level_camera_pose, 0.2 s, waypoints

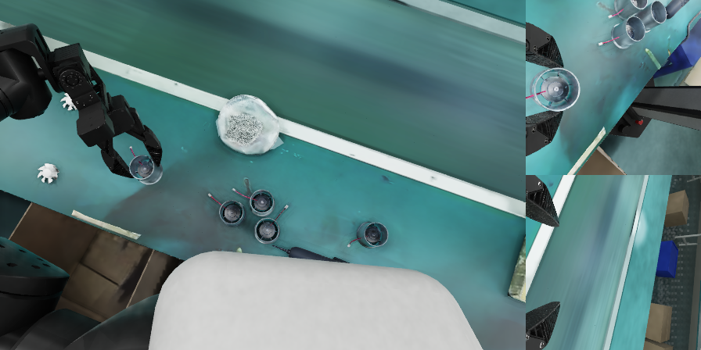R 531 626 36, -2 55 83, 100 -2 3, 92. L -251 791 154, 25 80 -54, -91 0 -42, 52. Camera 880, 0 98 18, 100 0 0
R633656259498555583600498503092 L437698289525580446409500458052

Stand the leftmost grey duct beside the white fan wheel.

L427693292537581455424499436009
